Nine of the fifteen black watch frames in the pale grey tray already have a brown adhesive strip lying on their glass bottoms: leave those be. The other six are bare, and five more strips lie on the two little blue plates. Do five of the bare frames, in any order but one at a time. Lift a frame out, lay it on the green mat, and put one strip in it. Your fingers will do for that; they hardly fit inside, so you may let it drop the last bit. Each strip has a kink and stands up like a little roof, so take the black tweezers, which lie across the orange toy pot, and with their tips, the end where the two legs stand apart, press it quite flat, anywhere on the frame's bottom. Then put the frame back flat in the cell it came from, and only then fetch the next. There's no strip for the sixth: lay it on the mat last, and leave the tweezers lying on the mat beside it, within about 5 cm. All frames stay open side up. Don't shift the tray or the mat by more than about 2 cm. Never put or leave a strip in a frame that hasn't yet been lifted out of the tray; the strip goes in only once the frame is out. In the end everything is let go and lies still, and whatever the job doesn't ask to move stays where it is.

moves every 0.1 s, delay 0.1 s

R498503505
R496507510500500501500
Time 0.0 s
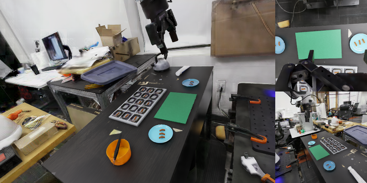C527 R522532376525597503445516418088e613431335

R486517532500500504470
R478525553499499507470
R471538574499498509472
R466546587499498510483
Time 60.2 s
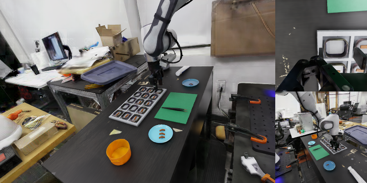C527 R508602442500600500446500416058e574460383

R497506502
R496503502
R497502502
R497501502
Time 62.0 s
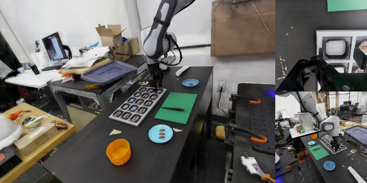C527 R507605443500600500446500416058e573462384

R501508502
R501506502
R501504502
R501502502
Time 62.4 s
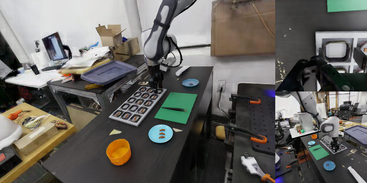C527 R507607443500600499446499416058e572463385

R501501502
R501501502
R501501502
R502501501
R502501501
R502500501500499499460
R501499501500499499460
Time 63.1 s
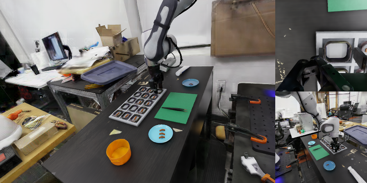C527 R507607443500600499446499416055e572464385

R502498499500499499460
R504498497500500499460
R504492497500500499460
R504485497500500500460
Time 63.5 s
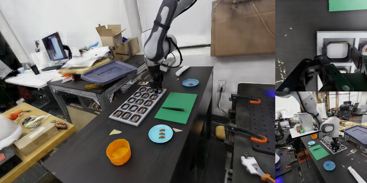C527 R507607443500600500446500416048e572463385

R508474491500494500490
R512464486500488499490
R523466471500473499490
R534471457499461498490
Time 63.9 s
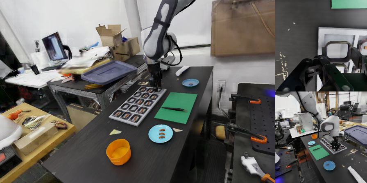C527 R507602443499600502456501410048e574460383

R544480445498452498490
R549485441499447499490
R550488441499444500490
R550489441500443501490
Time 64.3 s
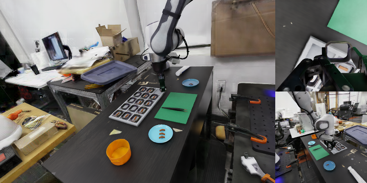C527 R517600430501600499507499400048e581453379

R549489442500443501490
R548489444501444501490
R542494452501453500490
R536500461502462500490
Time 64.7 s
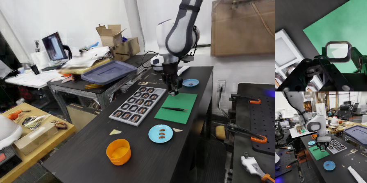C527 R528601415500600498559499420048e588447376

R526507474502477500490
R517513483501487501490
R511512491501494501490
R507512495
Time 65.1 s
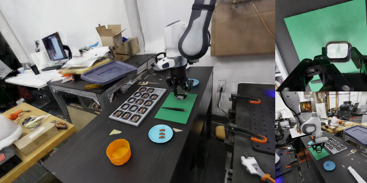C527 R533604410500600500574499433048e589446375

R505510496
R503508496
R502505496
R501503497
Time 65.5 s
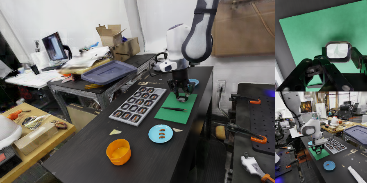C527 R534607409500600499575500434048e589447377

R500501497
R500500497
R500499498
R500499498
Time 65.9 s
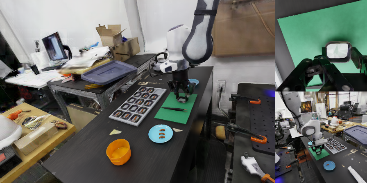C527 R534607409500600500575500434048e588448377

R501499498
R501499498
R502499498
R502500498
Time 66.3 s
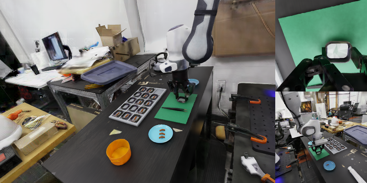C527 R534607409500600500575500434048e588448377

R502499498
R502499498
hold
hold
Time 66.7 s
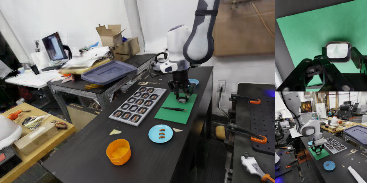C527 R534607409500600500575500434048e588448377

hold
R500498501
R500498501
R500498501
R500498501
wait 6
R501501499500500499518
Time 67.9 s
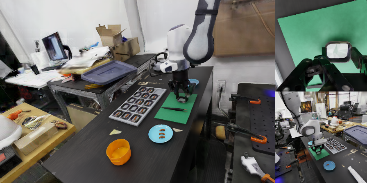C527 R534607409500600500575500434048e588447377

R501501499500500499518
R501500499500500499518
R501500500500500499511
R502499499
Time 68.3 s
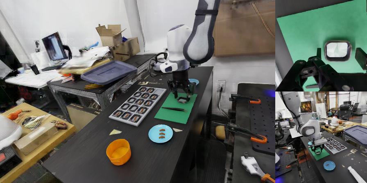C527 R534607409500600500575500434065e588447377

R504498498
R504492498
R503485498
R505474504499505500500
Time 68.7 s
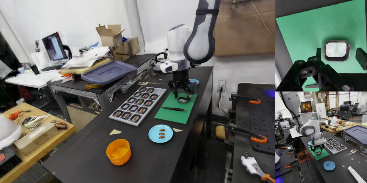C527 R534606408500600501575500434065e589447376

R507465508499510500500
R515467521499523500460
R523472532499533500460
R528483540499543500462
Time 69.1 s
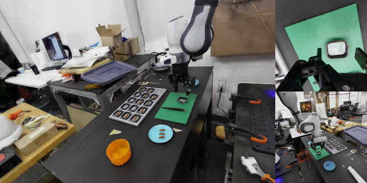C527 R537597414500600501561501421052e593443371

R530493544498550500473
R529499548498553500483
R527502550498554501494
R524503552498554501500
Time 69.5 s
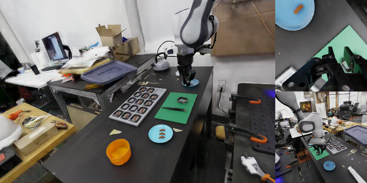C527 R547594428501600503514502401025e596441371

R523506552497554501500
R520509549497551501500
R517511546496547501500
R509516534496535501500
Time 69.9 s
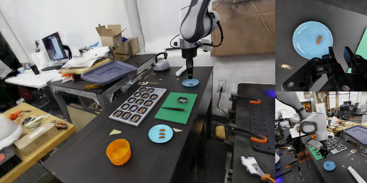C527 R555592440501600503467503406025e598442373

R503520523497524501500
R497525513497513501500
R494528507497507501500
R493526505497504501500
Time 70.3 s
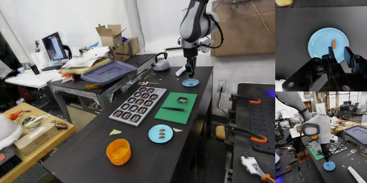C527 R559596446501600501445502416025e597445378

R493524506498502501500
R493519507
R494515508
R494512507
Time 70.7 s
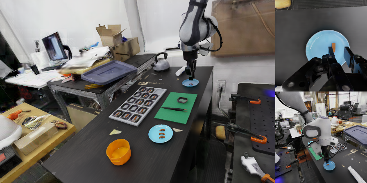C527 R558599446502600500445501417025e595447380

R494511507
R494511507
R494511507
R495510506
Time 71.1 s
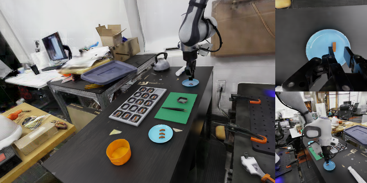C527 R558599447501600500444501417025e595447381

R497508504
R499505502
hold
hold
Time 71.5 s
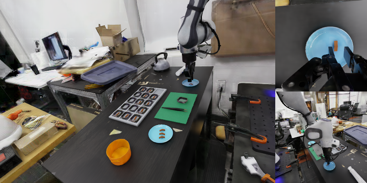C527 R557602448501600499443500418025e594449383

R501497500
R501497499
R501497499
R501497499
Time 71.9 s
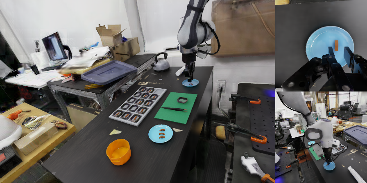C527 R557602448500600499444500417025e594450383

R501497499
R501497499
R501497498
R501497498
R501498498
R501498498
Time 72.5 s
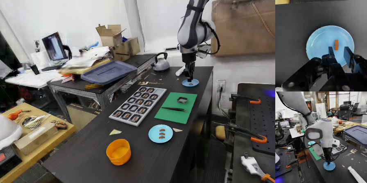C527 R557602449500600500444500417025e594449383

R501499497
R501500497
R502500497
R501500497
R501500498
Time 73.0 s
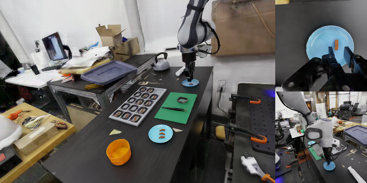C527 R557602448500600500444500417025e594449383

hold
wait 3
R499503502500499500500
R498506503500497500500
R498509503500497500500
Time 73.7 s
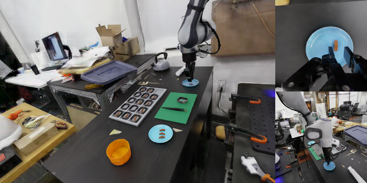C527 R557602448500600500444500417025e594449383

R498512503
R498515503
R498518503
R497518504
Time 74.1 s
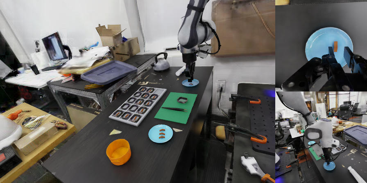C527 R557603447501600499445499416025e594449383

R497518506
R496516507
R496514508
R496512508
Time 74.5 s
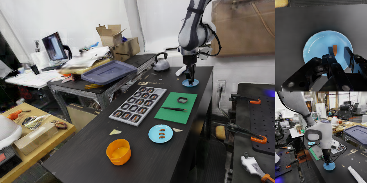C527 R558605446501600498445499416025e593450384

R496511509
R496510509
R496510509
R496510509
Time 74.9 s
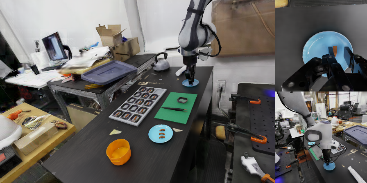C527 R557605447501600498445499416025e593451385

R497509508
R498507506501499500475
R499503505501499500475
R500500502501499500478
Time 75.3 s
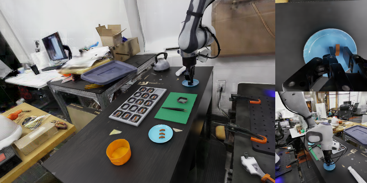C527 R557608448500600499446500416011e592453387

R501497499500499500488
R501489498500500500494
R501483497500500500494
R496470488500501500494
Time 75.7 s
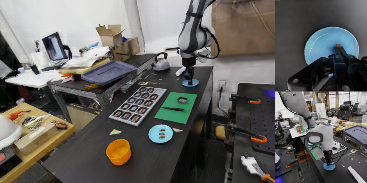C527 R556608449500600500447500415006e592453387

R492459478499502500494
R480459453499505499494
R470463430498508499494
R462473411498511499494
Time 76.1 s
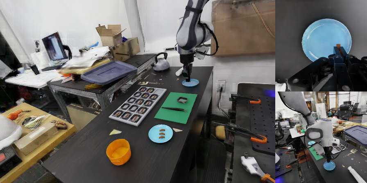C527 R550600445499600502446501416006e592449380

R460481402498512499494
R465487408498512499494
R470490418499511500494
R483497442500509500494
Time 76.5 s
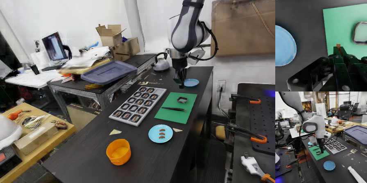C527 R535598418500600499439500421006e588444370

R494504462501507500494
R504510480501506500494
R508516490500505500494
R509517495500504500494
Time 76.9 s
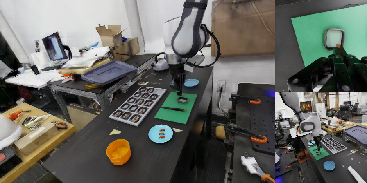C527 R532600410500600500436500423006e585444368

R507517496500503499494
R505511496500503499494
R503505496
R501501497
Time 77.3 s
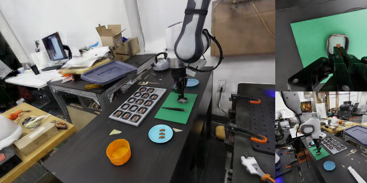C527 R533605410500600500436500423006e583446370

R501499498
R501498498
R502498498
R502498498
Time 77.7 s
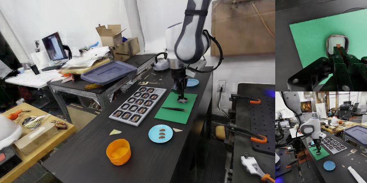C527 R533605409500600500434500425006e583446370

R502498498
R502498498
R502498498
R502498498
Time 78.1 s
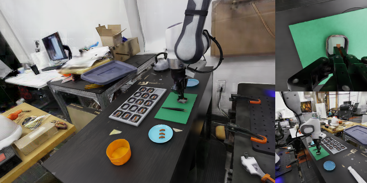C527 R533605409500600500434500425006e583446370

R502498498
R502498498
R502498498
R502498499
R501498500
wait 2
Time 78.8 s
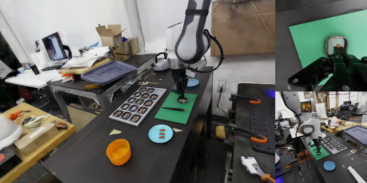C527 R534604409500600500434500425006e583446370

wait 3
R500501501
R499501502500501500494
R499503502
R499504502
R498504501
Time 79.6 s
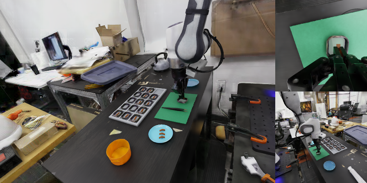C527 R534604409500600500434500425006e583445370

R498505501
R498505500
R498505500
R498504500500501500514
R498504501500501500506
R498504501500501500506
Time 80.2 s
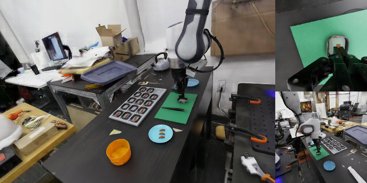C527 R534604409500600500433500426008e583445370

R498503501
R498497501
R497490502
R496479499497499498500
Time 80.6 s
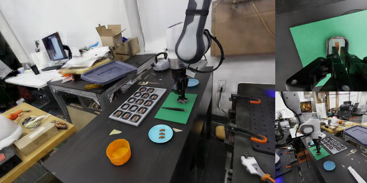C527 R534605409501600500433500426011e584445369

R495469497495498495500
R492469489489496488516
R489471484483495483516
R485479480479494479514
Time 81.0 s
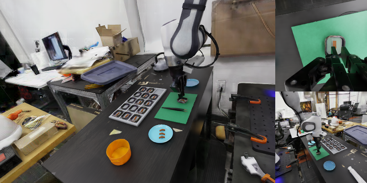C527 R534600408509599495434502425019e584444368

R481487477477494477500
R478495476475493475500
R476502475474493474500
R474506475474494473500
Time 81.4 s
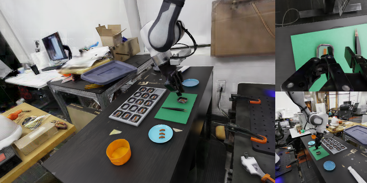C527 R532594401538590477440505420028e577450370

R473507475474494473500
R474506477476495475500
R474505479478496477500
R477508485482497483500
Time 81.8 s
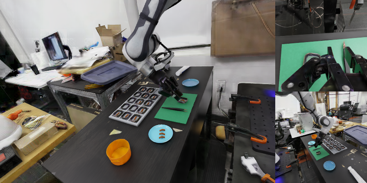C527 R529595395560572466446505416028e565463376

R480511489486499489500
R484514493490500495500
R488514496493501498500
R490509496494501500500
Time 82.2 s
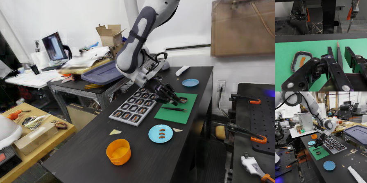C527 R526601392570560461448504414028e556477380

R492505496494501500500
R492500496495501501500
R493497496495501501500
R493495496495501501500
